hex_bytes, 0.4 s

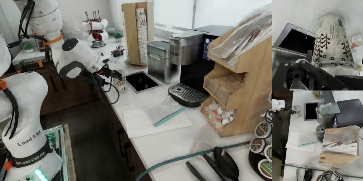R -156 386 841, 36 73 57, -84 0 54, 84. Camera 486, -4 49 87, 100 9 0

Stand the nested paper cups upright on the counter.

79D7FC67B812800800000
